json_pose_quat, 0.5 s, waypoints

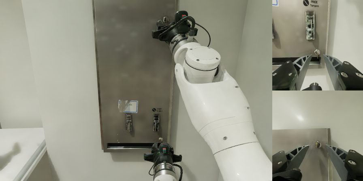R 780 -71 590, 89 14 44, 13 -99 6, 48. L 777 -69 82, 100 -8 0, -8 -100 1, 32. Camera 84 41 550, 96 0 -30, 0 -100 0
{"right": {"position": [0.780, -0.071, 0.590], "rotation": [0.038, -0.524, -0.058, -0.849], "gripper": 0.048}, "left": {"position": [0.777, -0.069, 0.082], "rotation": [0.033, 0.708, -0.026, 0.705], "gripper": 0.032}}

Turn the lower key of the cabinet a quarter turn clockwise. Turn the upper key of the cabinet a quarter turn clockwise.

{"right": {"position": [0.784, -0.068, 0.597], "rotation": [0.041, -0.523, -0.064, -0.849], "gripper": 0.019}, "left": {"position": [0.788, -0.069, 0.084], "rotation": [0.029, 0.707, -0.031, 0.706], "gripper": 0.010}}
